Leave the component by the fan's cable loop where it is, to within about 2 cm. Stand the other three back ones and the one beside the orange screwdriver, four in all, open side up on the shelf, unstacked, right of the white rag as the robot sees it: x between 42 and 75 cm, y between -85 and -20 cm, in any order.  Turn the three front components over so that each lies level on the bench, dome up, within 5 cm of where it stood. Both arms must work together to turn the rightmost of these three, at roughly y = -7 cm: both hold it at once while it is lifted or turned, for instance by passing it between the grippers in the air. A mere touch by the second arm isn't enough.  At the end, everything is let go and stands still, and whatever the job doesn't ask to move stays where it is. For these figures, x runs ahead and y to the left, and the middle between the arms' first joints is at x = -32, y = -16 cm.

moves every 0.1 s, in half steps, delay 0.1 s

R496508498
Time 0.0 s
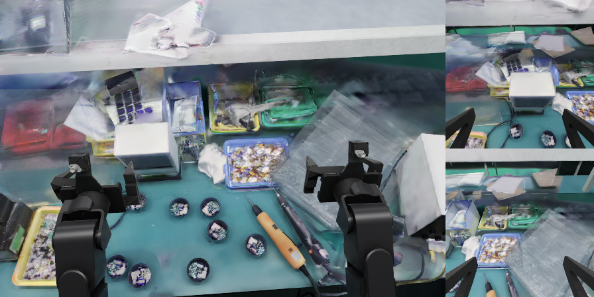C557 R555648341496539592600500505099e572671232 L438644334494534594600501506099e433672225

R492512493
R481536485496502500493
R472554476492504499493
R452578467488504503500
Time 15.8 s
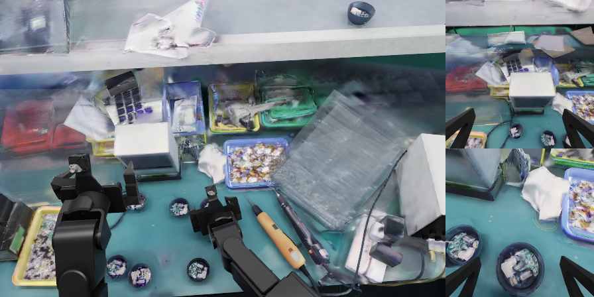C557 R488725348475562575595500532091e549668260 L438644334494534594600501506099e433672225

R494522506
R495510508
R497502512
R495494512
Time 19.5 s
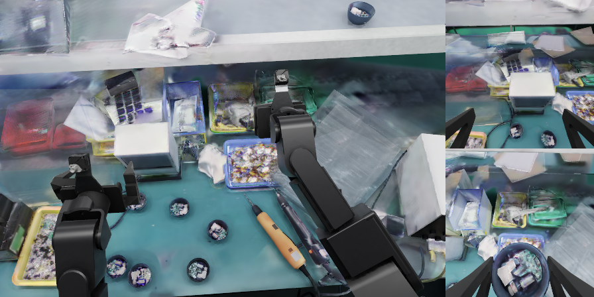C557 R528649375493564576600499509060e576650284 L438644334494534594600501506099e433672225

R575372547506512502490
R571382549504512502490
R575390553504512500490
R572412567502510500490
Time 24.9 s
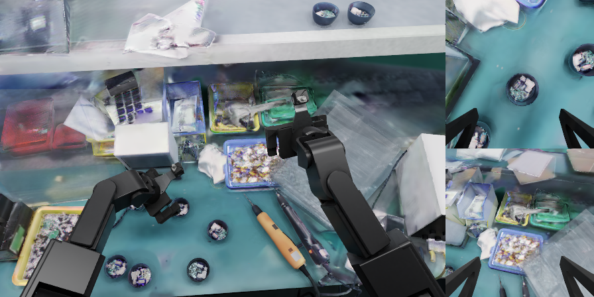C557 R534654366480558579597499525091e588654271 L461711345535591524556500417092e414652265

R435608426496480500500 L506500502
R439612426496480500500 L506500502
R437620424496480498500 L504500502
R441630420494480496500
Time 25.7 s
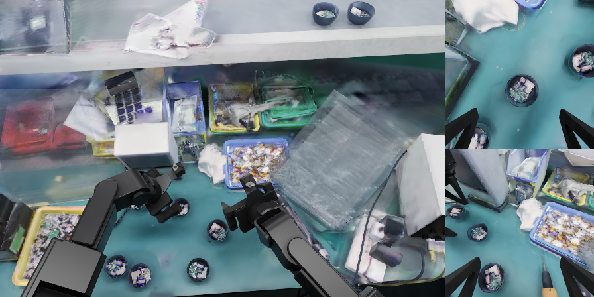C557 R505695339455555570584500554091e583665251 L461711345535591523556500417092e415652266

R466596442494488496500e478514472
R469584448492488495500
R482560463494494498500
R492544471496496496500
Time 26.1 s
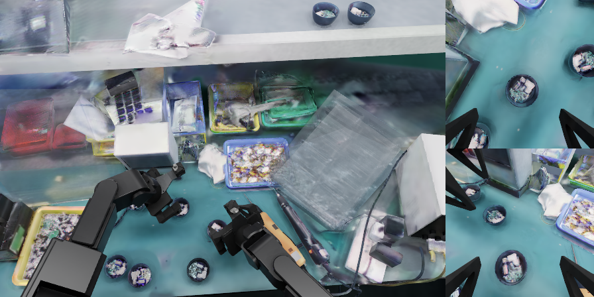C557 R497709330449556565579500561091e579667248 L461711345535591523556500417092e415652266

R497528478
R499522480
R501516484
R501518484
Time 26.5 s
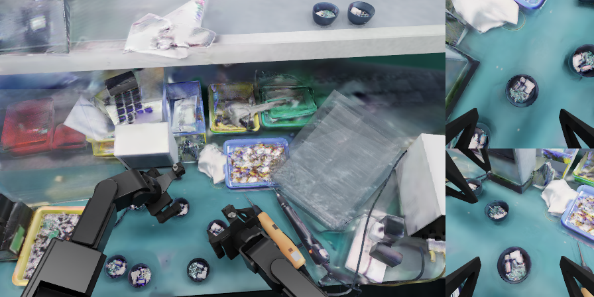C557 R496711329449557565578499562091e578667248 L461711345535591523556500417092e415652266

R501516484
R501516484
R501514488
R500508494
hold
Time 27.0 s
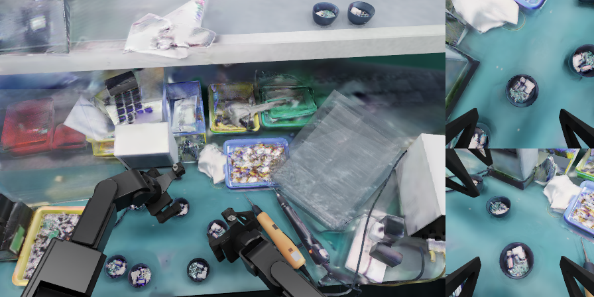C557 R497713327449558564578500562091e578668247 L461711345535591523556500417092e415652266

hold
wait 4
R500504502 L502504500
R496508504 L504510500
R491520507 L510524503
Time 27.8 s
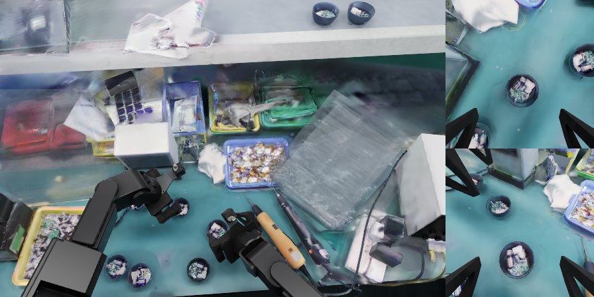C557 R496714327449558564578500562091e577668247 L461712345534591523556500417092e415652266

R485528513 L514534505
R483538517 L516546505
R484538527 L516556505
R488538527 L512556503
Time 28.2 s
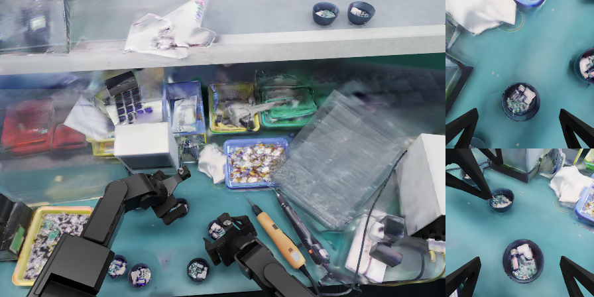C557 R493721327449558563578501562091e574668248 L465719347535590524555501416092e418652269

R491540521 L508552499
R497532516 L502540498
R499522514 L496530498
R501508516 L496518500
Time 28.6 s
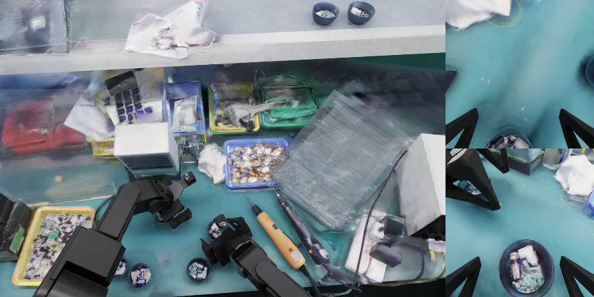C557 R491729329449558563578501562091e569669252 L467727347535591523555500417092e422651273

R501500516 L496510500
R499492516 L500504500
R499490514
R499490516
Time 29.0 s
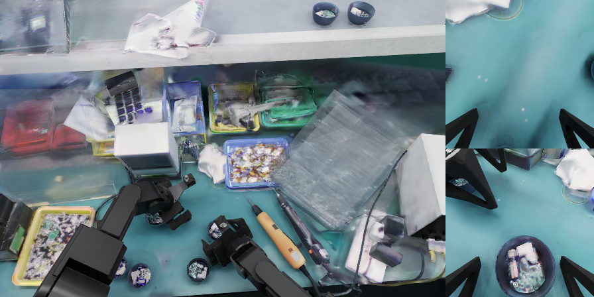C557 R492730329450559563578500562091e568669252 L466729347535591523555499417092e423651274

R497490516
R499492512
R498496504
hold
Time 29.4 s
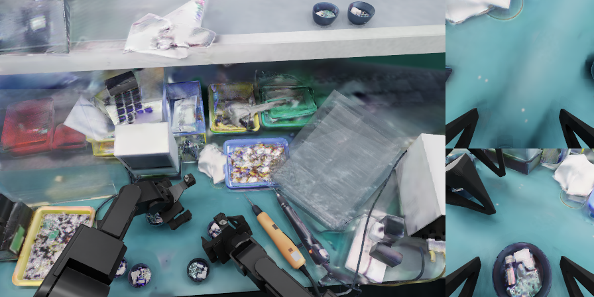C557 R492729330450558564578500562091e568668253 L467729347535591523556500417092e423651274

hold
R500500500500500500460
R500500500500500500460
R500498500500500500470
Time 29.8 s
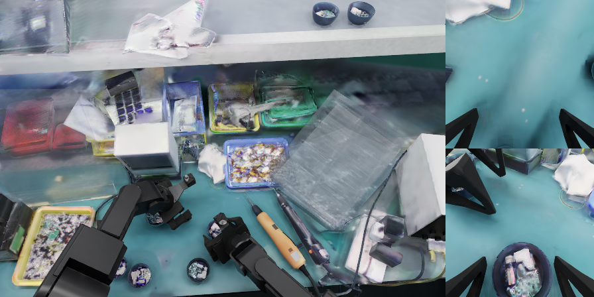C557 R492729330450558564578500562069e568668253 L466729347535591523556500417092e423651274

R500500500500500500488
R500498500500500502488
R500500500500500500488
L498494500
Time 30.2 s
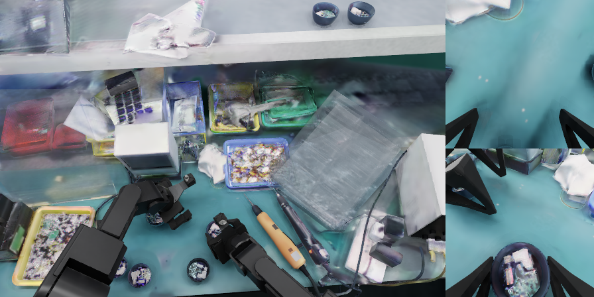C557 R491729330449558564578500562060e568668253 L466729347535591523556500417092e423651274

L498486500
R500490500 L498468500502502498500
R500482500 L498454500
R502456504 L478448497502510498500
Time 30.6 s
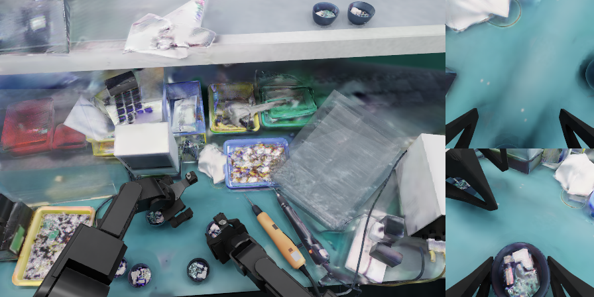C557 R491729330449559563578500563060e569668253 L468725348534591522554500416092e422650274

R506436506 L463450490502520498500
R517406521504506504490 L443456490502530500500
R532396528502510502490 L432460492502536500500
R541382543504514504490 L420472497504542502500
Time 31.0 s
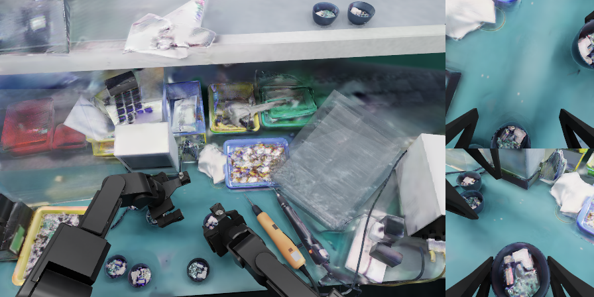C557 R490718332450560563578500563060e570668253 L464718344540590516540498409092e416648272

R542372555506516504490 L413492488502546504500
R548372563506518504490 L417504480495538508500
R549366573508520505490 L431504483495530508500
R551366576508520503490 L455504489498520504500
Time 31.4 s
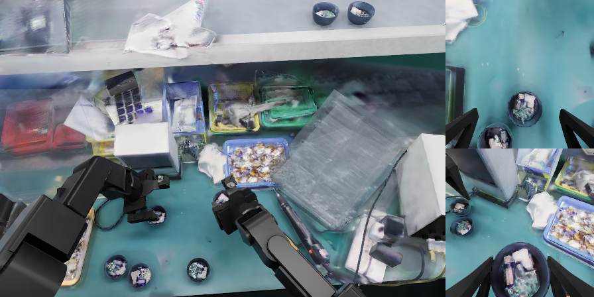C557 R499695342458561568585501552060e574666256 L451714342544590503506501400092e408634282

R551368572508518503490 L465504490498512504500
R553366572508518503490e497482546 L472504492498504504500
R556368570506520502490e495478552 L478502495
R553368572508522503490 L486500499
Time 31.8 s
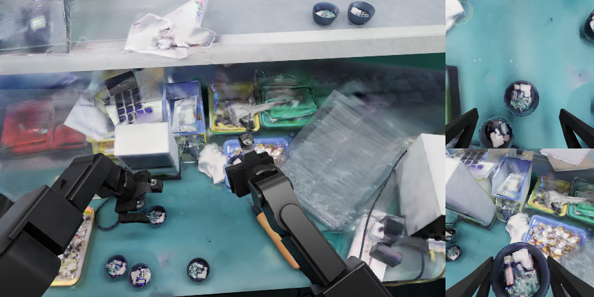C557 R509672355468561573592500540060e574662265 L447714341543590498497500400092e408629285

R542364569508518503490 L486500499
R544364567508518503490 L486498499
R546368567508520503490 L486500499
R546372567506520502490 L490498499
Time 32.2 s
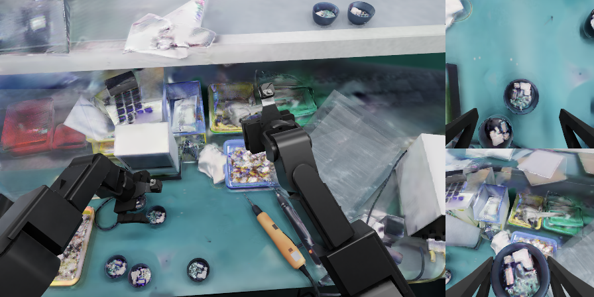C557 R519648369479560577596499527060e573655279 L446714341543590499497500400092e408629285

R546376567504520502490 L496498500
R549386571502520502490
R549394575502518502490
R545416583500516500490
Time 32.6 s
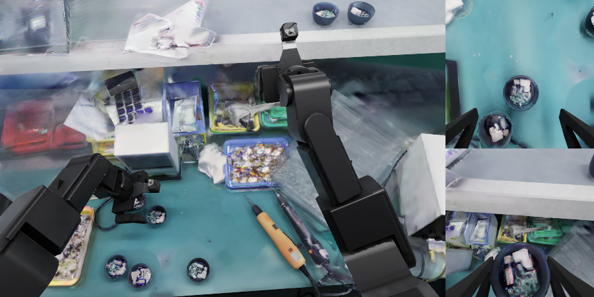C557 R526626380488558581599499516060e572644292 L445714341542591499498500400092e407629285

R542432591500514500490
R535464601496508502490
R531484608494506502490
R527508602494506502490
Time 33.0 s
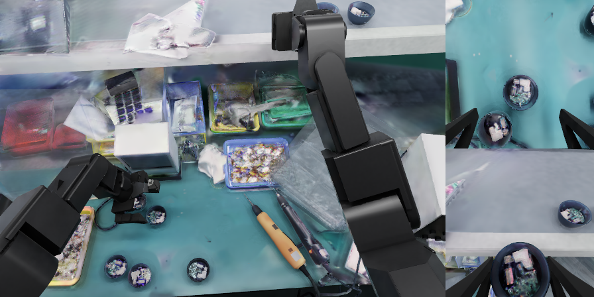C557 R534609400494555583600498508060e570627305 L445714341542591498498499400092e407629285

R518520593492504501490
R513536577492502501490
R508538567492502501490
R507542547492504501490
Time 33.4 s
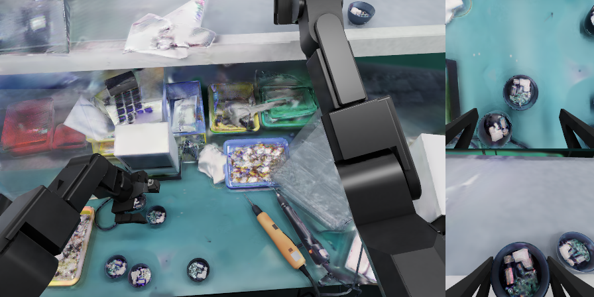C557 R536610418495555583600498507060e566615312 L445714341542591498498499400092e407629285

R506540532494502504490 Le498490506
R503532518 Le498490506
R505524508 L490504499502502506500
R502512504
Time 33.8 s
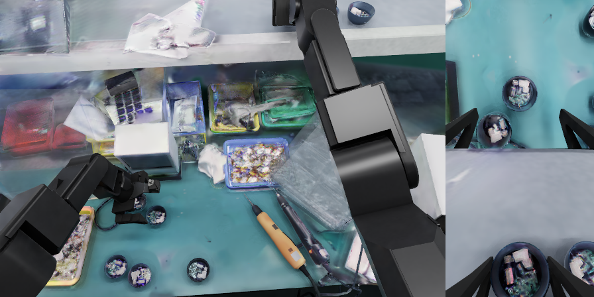C557 R537617424496557582600499506060e564610314 L445714341542591498497499400092e407628286

R498504504 L506500498
L504502500
hold
hold
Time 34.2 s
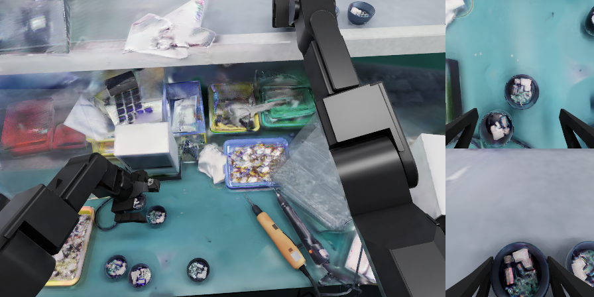C557 R537618424496557582600499506060e564610314 L445714341542591499498500400092e407628286

hold
hold
hold
R500500500498500500521
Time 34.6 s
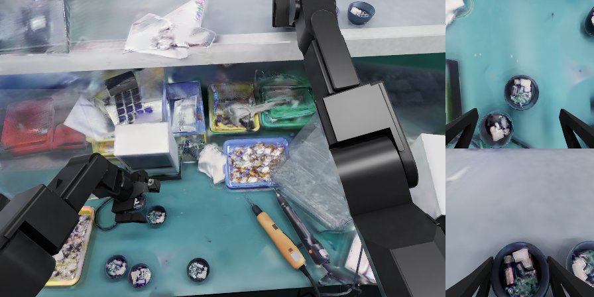C557 R537618425495557582600500506060e564610314 L445714341542591499498500400092e407628286

R500500500498500500521
R500498500500500500515
hold
hold
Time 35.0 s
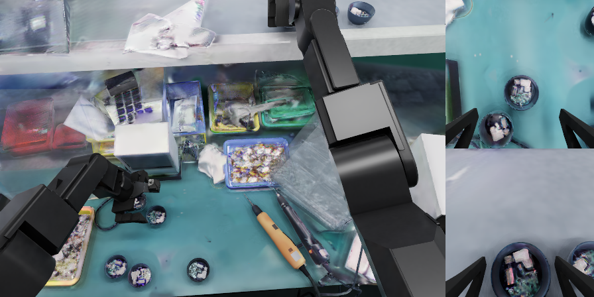C557 R537618425495558581600500506079e563610314 L445714341542591499498500400092e407628286

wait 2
R502496498 L502504498
R502492494 L504508498
R503478486 L508520499
R503468480 L512532495
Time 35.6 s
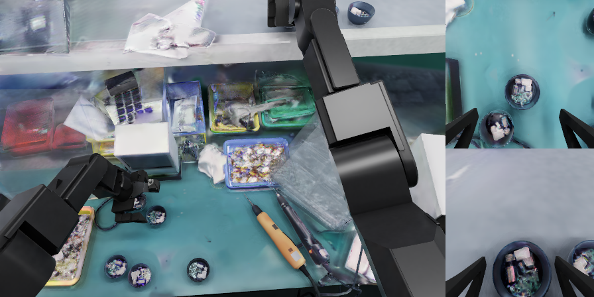C557 R536617424495559581600500507079e564610314 L445715341542591500499501400092e407628286

R505470458 L521544491
R512482439 L523550491
R520496413 L517554487
R521498395506502496500 L511552487
